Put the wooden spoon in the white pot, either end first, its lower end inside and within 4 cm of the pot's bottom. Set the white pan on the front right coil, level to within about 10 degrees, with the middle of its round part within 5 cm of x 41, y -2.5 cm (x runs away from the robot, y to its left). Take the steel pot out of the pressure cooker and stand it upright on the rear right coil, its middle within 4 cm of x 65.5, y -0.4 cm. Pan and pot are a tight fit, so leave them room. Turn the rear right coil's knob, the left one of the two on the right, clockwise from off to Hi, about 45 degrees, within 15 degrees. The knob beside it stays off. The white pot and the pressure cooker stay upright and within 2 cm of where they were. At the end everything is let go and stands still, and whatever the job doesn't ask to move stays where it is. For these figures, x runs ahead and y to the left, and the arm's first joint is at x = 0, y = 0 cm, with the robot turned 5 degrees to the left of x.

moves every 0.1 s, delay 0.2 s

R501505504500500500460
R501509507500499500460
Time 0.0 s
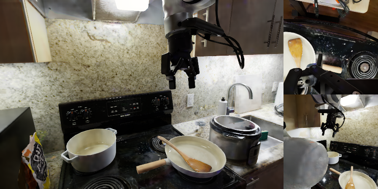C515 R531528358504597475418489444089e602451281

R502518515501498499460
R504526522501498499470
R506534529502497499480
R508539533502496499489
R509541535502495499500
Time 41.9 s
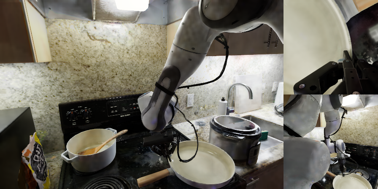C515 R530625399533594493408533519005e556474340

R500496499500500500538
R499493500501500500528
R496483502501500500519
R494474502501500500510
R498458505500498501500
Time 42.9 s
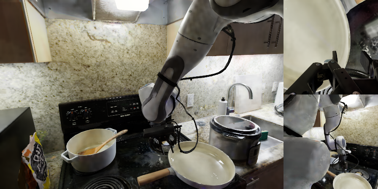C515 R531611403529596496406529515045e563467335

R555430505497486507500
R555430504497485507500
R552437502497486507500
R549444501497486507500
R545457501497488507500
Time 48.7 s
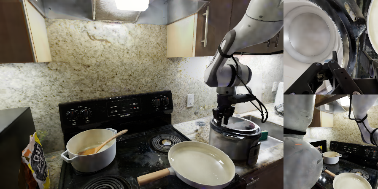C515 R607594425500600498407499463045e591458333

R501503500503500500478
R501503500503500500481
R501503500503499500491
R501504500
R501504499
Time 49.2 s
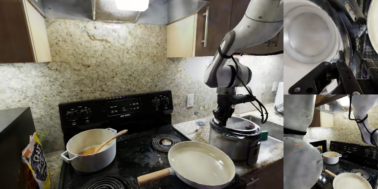C515 R607594426500600498407499463023e591458333

R500504499
R500504499
R500503500500500500477
R500502501500500500477
R500501501500500500479
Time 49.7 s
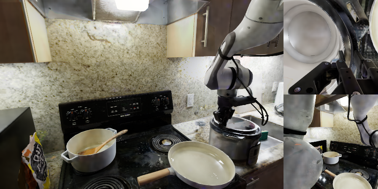C515 R607596425500600500407500463021e591458333

R500501501500500500485
R500501501500501500485
R500501501500501500485
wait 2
R499495501
R499489500
R499474500
R498460500
R498440499
R499423498499500500490
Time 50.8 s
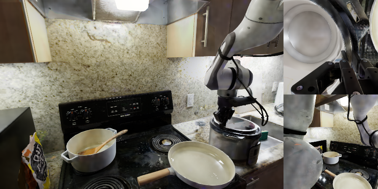C515 R607595426500600501407500463014e592457332

R497412496498501502490
R497428494
R496429493498501503490
R495430491496501506490
R494424491494500510490
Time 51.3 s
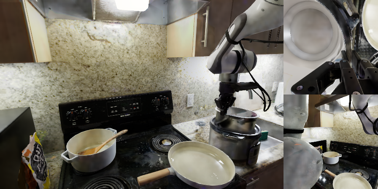C515 R608575427497600501407498462014e595453323

R492420491492500515490
R490418491491500519490
R487421490491499521490
R489425493492499519490
R486438494494498514490
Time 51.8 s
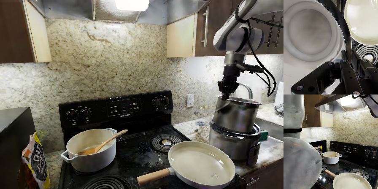C515 R605552425479598493409478465014e597452317

R481450495495499510490
R471466494497499505490
R462477491497499501490
R456483489
R452484486
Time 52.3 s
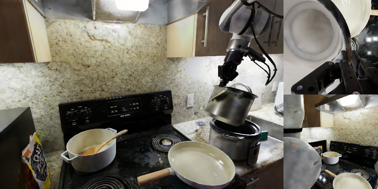C515 R598539424466593488414464464014e598452317

R452484484499501498490
R453484483501502498490
R458488488502503497490
R462493493502503497490
R467501502502503497490
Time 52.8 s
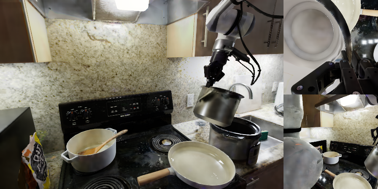C515 R579539423467593486414464463014e596451316

R471508510502503496490
R473513517502503496490
R473516522501503496490
R472518526501503496490
R471518529501503496490
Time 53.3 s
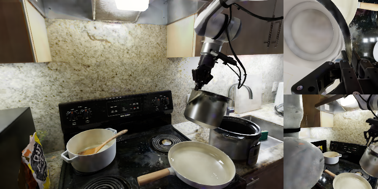C515 R567545426470595488413468463014e593452317

R471515531501502496490
R471513532501502496490
R469513532501502496490
R468513532501502496490
R467513531501502496490
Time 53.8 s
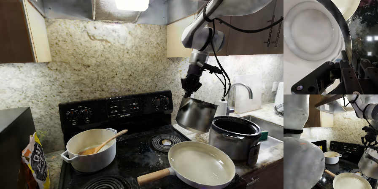C515 R557556434473596489412470463014e587456327

R466513529501502496490
R465513528501503497490
R464513528501503497490
R464512526501502496490
R465512525502502496490
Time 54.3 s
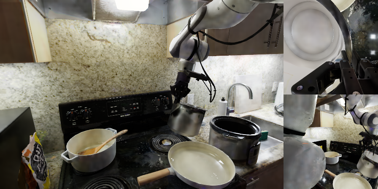C515 R545566442475596490411473463014e580461337

R464512519502502495490
R464512513502502494490
R464510505503502493490
R465509499504502491490
R468507496504501490490
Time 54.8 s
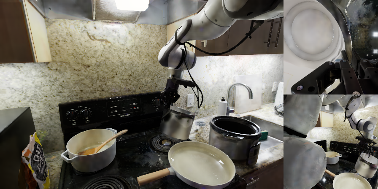C515 R532576446477597491410476463014e574467343

R470505494505501488490
R473505493505501488490
R475507493505501489490
R479509493504501489490
R483510494504502490490
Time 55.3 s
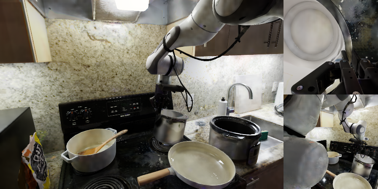C515 R519582442486599495409485462014e567470343

R489507496503502492490
R492507497503502492490
R494506498503501493490
R496505499502501493490
R496505499502501493490
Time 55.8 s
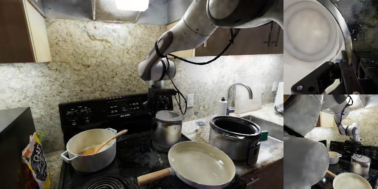C515 R513586440492600497408492462014e563471342

R496505499502501494490
R496505500502502494490
R497504500502502494490
R497504500502501494490
R497504501502501494490
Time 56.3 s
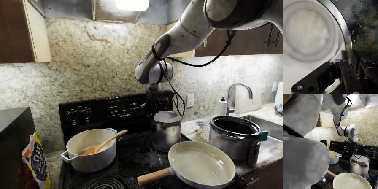C515 R510589439495600498408495462014e561472342

R499503501502501494490
R500502502502501494490
R501502502501501495490
R501502502501501495490
R501502502501501495490
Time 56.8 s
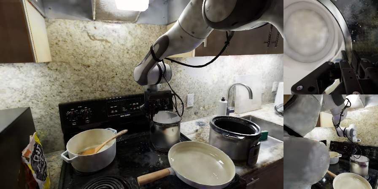C515 R509589439496600499407496462014e560472342

R502502502501501495490
R502502502501500495490
R502502502501500496490
R503502501500500497490
R503502501
R504501501
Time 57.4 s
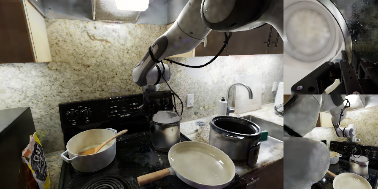C515 R509589439499600501407499463014e559473342

R504501501
R504502500
R503502499
R503502499
R503502499
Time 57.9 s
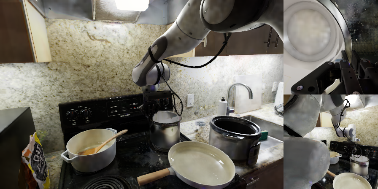C515 R509589439500600501407500463014e559473342

R502501499499500499528
R502501499499500499528
R502500499499500499528
R500496499500500500519
R499483499500500501510
R498473500
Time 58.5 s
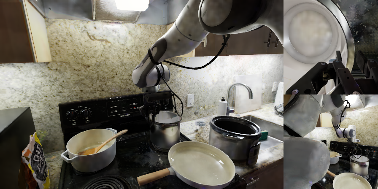C515 R510592439501600500407501463041e559474342

R502462502503500502500
R505454503505500503500
R511450506509500505500
R516450509512500507500
R522455512515500508500
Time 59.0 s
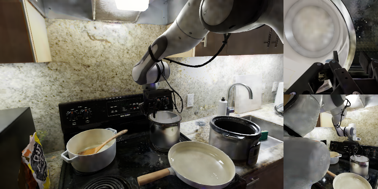C515 R511584443501600504407502463042e560472341

R526461512518500509500
R528465512519499510500
R529466511519498510500
R529466510519497510500
R530464511520497510500
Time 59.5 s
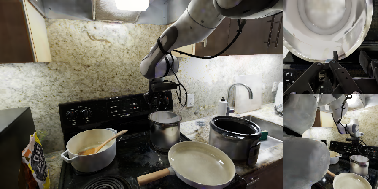C515 R518573454493596526406502466042e566466337

R530463511520497510500
R530462512520497510500
R528464510519497510500
R525465508518497509500
R521470504515497508500
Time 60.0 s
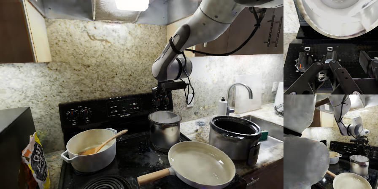C515 R528563464484586548406502465042e572462334

R517473500512498506500
R512478495508498504500
R508482492505498503500
R505484490504498502500
R504485489503498502500
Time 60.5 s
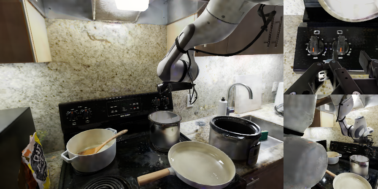C515 R533559469479579558406501465042e576461334

R505485489503498501500
R506486489503499501500
R506487490
R505490491
R502494494
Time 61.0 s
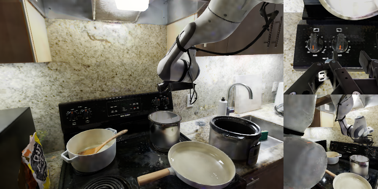C515 R533557467477577560407501464042e577460333

R501497498
R499500501
R499502503
R499503504
R499502504
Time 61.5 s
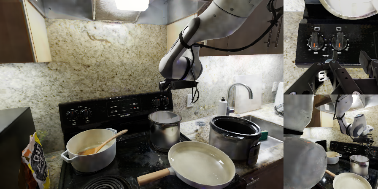C515 R534555465477577560407501463042e578458330

R499502504
R499502504
R499502504
R499502504
R499501504
R499500504
R498499504
R499499503
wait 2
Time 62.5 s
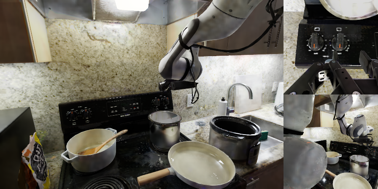C515 R534555466477576560407501463042e578459331

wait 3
R499505503
R497510506
R494519514
R491527521
R489533527
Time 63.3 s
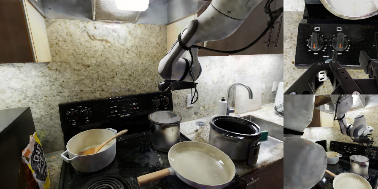C515 R534557467477577560407501463042e577460334

R489536530
R491527524
R492523524
R492518522
R491515520
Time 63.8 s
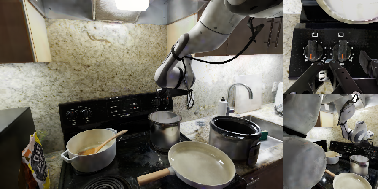C515 R531568475478577560407501464042e573467343

R493512516
R493510515
R494509513
R495507512
R495506511
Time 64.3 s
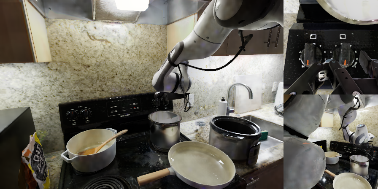C515 R529573480478577560407501464042e571472348

R495506510
R496504507
R496504506
R496504506
R497503505500498501460
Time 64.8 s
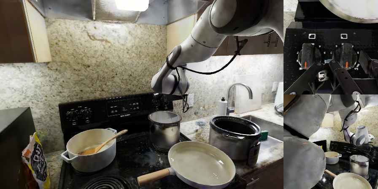C515 R528576483478577560407501464042e570475351

R497502504500498501460
R498501503500499501460
R499500502500499500471
R498500501500499500480
R498500501500499500480
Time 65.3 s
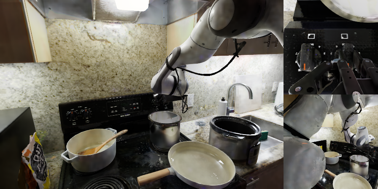C515 R527577484477577560407501464020e571476352

R498500501500499500480
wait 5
R499500501498500505490
R499499501496501509490
R499499501494503516490
R499499501492504520490
R498499501490505523490
R498499501490505524490
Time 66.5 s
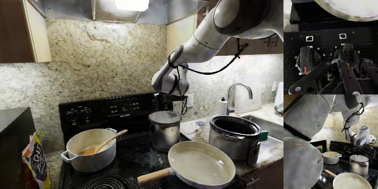C515 R527577484470576558406488468020e577477355

R498499501490505525490
R498499501490505526490
R498498501490505526490
R498498501490505526490
R498498501491504524490
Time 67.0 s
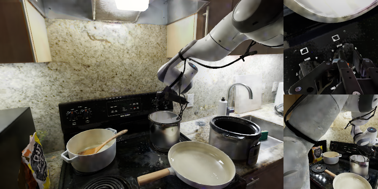C515 R527577484452571552413456479020e593480360

R498498501492503522490
R498498501494502517490
R498498501496501512490
R498497501498500507490
R498497501500499504490
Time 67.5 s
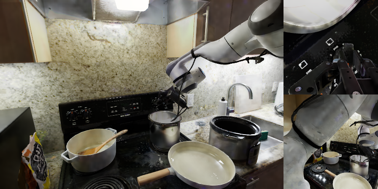C515 R527577484439562549425434490020e606485363

R498497501
R498497501
R498497501
R498497501
R498497501
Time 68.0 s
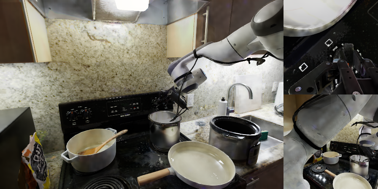C515 R527577484437561549427432491020e608486364

R498497501
R498497501
R498497501500499500520
R498497501500499500520
R498497500500499500520
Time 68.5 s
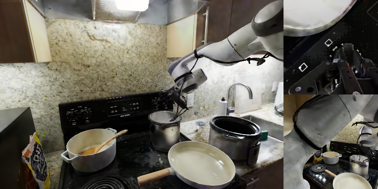C515 R527577484437560549428432491020e609486364

R499498498500499500513
R501498490
R503496485
R507486476
R512479467
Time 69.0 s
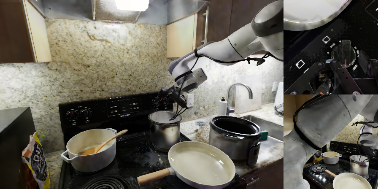C515 R527575485436559549428431489040e610486363

R516465460
R517453454498501496500
R517446452498500495500
R518446450497500494500
R518458454496501494500
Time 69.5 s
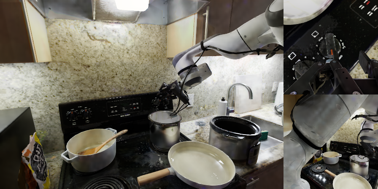C515 R529560479433555550432428487040e613479356

R519470458495502494500
R516489466495503494500
R514501473495503495500
R511509479495503495500
R509511483495502496500
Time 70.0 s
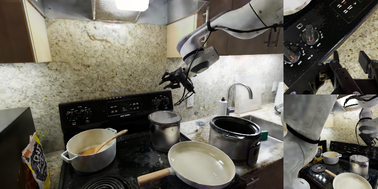C515 R531545471433556550430430485040e612466344

R509510485495502497500
R509508486495503497500
R509506488496502497500
R506502492498502497500
R503499495
